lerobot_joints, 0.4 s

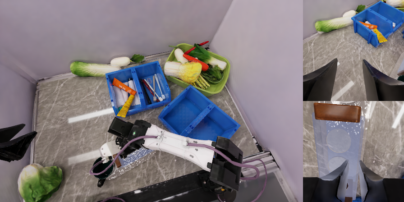R joints 54 118 95 -51 -20 -50, 232 70 82, -13 43 -90, 95 30 1, 23. L joints 36 76 71 -32 73 35, 334 366 308, 76 -63 -17, -64 -77 0, 50. Camera 140 -4 758, 39 -10 -91, -25 -97 0
{"right_j1.pos": 53.5, "right_j2.pos": 117.6, "right_j3.pos": 94.8, "right_j4.pos": -51.2, "right_j5.pos": -20.3, "right_j6.pos": -50.3, "right_grip.pos": 26, "left_j1.pos": 36.0, "left_j2.pos": 76.0, "left_j3.pos": 70.6, "left_j4.pos": -31.5, "left_j5.pos": 72.7, "left_j6.pos": 34.9, "left_grip.pos": 58}

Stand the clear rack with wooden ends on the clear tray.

{"right_j1.pos": 53.5, "right_j2.pos": 117.6, "right_j3.pos": 93.6, "right_j4.pos": -50.2, "right_j5.pos": -20.0, "right_j6.pos": -50.8, "right_grip.pos": 0, "left_j1.pos": 36.0, "left_j2.pos": 76.0, "left_j3.pos": 70.6, "left_j4.pos": -31.5, "left_j5.pos": 72.7, "left_j6.pos": 34.9, "left_grip.pos": 58}
